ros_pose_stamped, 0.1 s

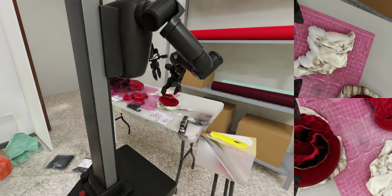R 363 -26 72, 12 38 -92, 95 -30 0, 92. L 501 200 131, 12 -26 -96, -91 -42 0, 92. Camera -487 -668 468, 65 67 -36, 72 -70 0
right_pose: {position: {x: 0.3630, y: -0.0261, z: 0.0720}, orientation: {x: -0.790, y: -0.578, z: -0.164, w: 0.122}}
right_gripper: {position: 0.0922}
left_pose: {position: {x: 0.5009, y: 0.2000, z: 0.1312}, orientation: {x: 0.833, y: -0.534, z: 0.121, w: 0.079}}
left_gripper: {position: 0.0922}

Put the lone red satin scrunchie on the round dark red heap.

right_pose: {position: {x: 0.3635, y: -0.0307, z: 0.1002}, orientation: {x: -0.790, y: -0.577, z: -0.167, w: 0.123}}
right_gripper: {position: 0.0924}
left_pose: {position: {x: 0.5009, y: 0.2001, z: 0.1312}, orientation: {x: 0.833, y: -0.534, z: 0.121, w: 0.079}}
left_gripper: {position: 0.0923}
